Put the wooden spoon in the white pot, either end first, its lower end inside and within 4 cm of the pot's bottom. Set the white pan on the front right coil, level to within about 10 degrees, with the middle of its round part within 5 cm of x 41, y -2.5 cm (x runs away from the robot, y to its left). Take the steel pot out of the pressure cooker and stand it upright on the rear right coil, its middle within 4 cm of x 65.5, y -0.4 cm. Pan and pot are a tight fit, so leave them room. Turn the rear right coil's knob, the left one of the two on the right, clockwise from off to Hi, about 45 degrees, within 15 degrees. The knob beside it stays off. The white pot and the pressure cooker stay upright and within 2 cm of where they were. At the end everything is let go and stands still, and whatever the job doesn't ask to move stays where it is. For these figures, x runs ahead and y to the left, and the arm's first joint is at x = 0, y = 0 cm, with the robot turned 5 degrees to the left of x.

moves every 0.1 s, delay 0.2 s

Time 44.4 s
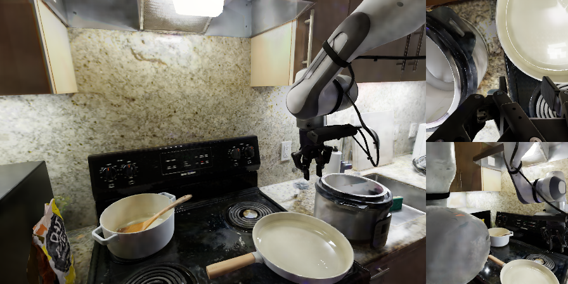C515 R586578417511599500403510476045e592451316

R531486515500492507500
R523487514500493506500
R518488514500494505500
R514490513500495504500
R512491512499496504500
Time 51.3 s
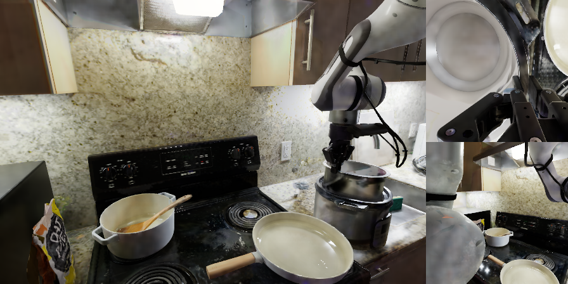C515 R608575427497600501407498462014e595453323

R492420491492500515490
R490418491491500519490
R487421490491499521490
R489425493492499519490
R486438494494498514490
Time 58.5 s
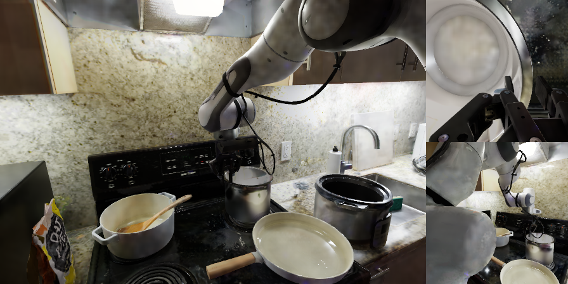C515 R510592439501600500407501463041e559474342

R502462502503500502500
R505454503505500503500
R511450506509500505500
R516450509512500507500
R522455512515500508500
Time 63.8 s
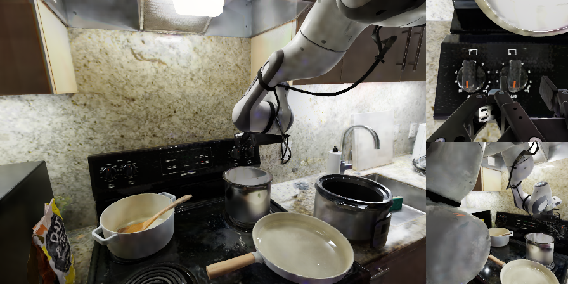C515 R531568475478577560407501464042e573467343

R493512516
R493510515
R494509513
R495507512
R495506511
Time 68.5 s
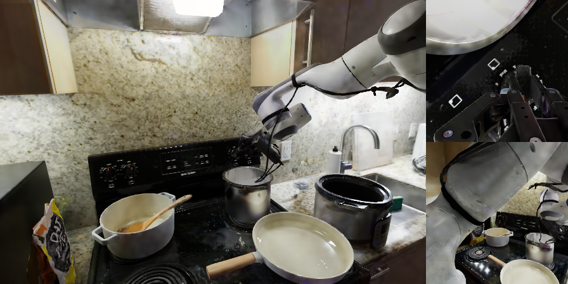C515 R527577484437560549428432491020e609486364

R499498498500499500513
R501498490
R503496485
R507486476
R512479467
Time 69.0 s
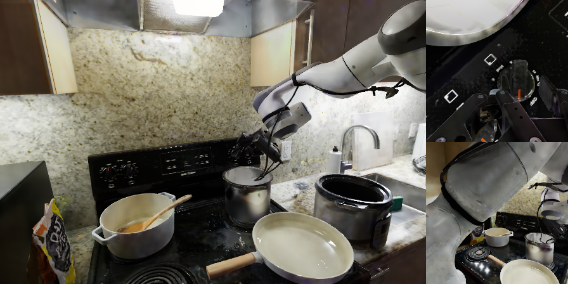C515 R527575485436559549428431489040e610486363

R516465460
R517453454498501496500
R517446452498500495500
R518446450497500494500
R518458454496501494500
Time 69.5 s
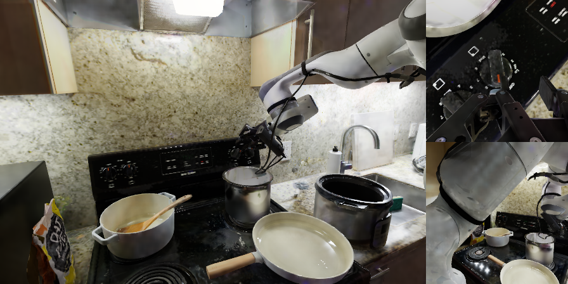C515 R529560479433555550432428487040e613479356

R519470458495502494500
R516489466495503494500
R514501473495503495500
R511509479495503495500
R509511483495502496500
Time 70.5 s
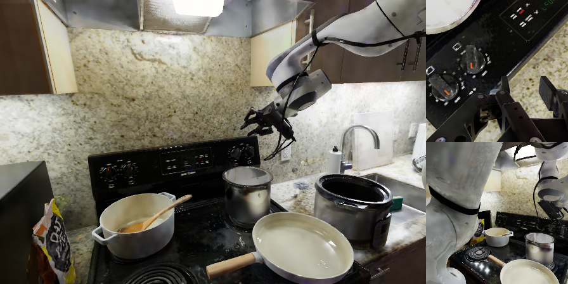C515 R533548468435558548429430489040e611464341

R501498498
hold
R500500502
R499501503
R499501503
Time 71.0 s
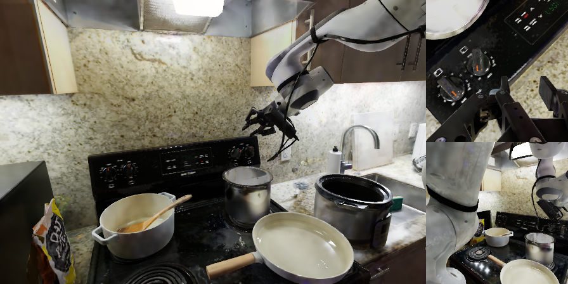C515 R534547466437561549427432490040e609462338

R498500502
R497500502
R497500502
R497500502
R497500503
R497500503
R497500503
R497499503
R498498503
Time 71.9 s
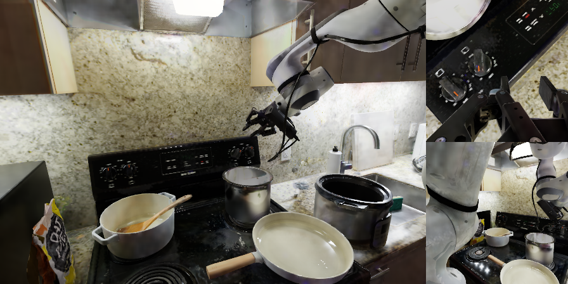C515 R534548466437561548428432491040e609462339

R499498503
R500499502
hold
hold
hold
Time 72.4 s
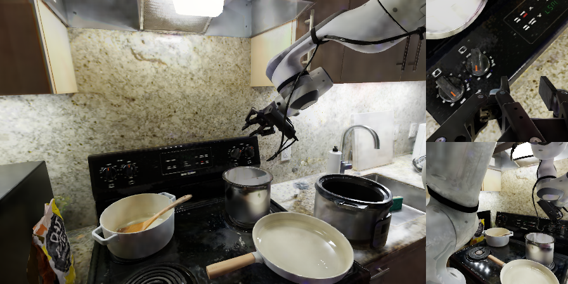C515 R533548467436560548428431490040e609463339

hold
hold
hold
hold
hold
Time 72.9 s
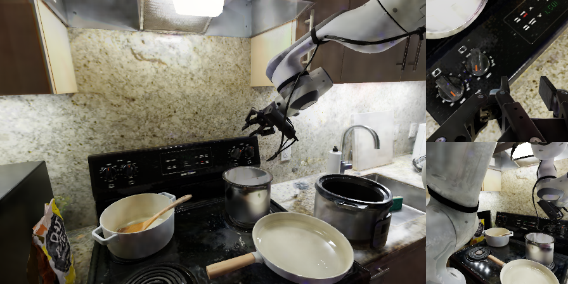C515 R533548467436560548428431490040e609463339

hold
hold
hold
hold
hold
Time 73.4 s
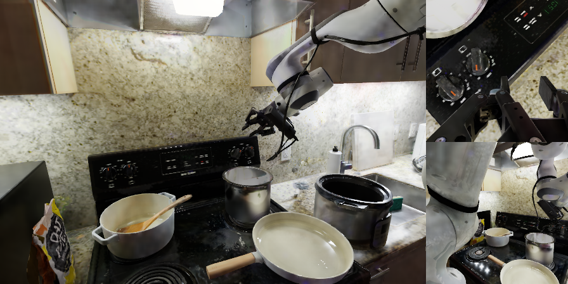C515 R534548467436560549428431490040e609463339

hold
hold
hold
hold
hold
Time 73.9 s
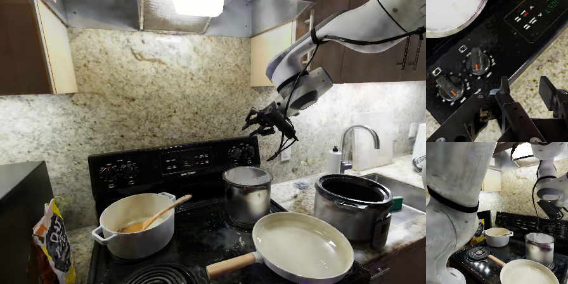C515 R534548467436560549428431490040e609463339

done
